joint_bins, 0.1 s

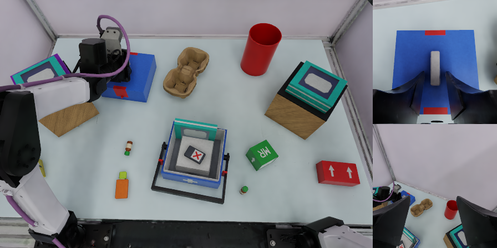R joints 17 71 119 -42 -7 -2, 273 -197 595, 90 41 12, 41 -91 6, 88. L joints -9 113 68 13 -1 0, 520 235 89, 85 -11 -52, -13 -99 0, 40. Camera 0 -2 707, 45 2 -89, 2 -100 -1

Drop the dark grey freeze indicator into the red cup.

128 128 128 128 128 128 255 128 126 129 127 128 128 117
